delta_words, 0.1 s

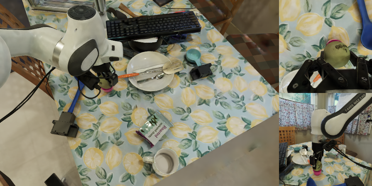R -139 649 386, 1 100 1, -76 0 65, 62. Camera 717, 0 89 45, 100 0 0

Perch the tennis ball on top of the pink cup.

R left 1 down 7 away 2 tipaway 0 close 40
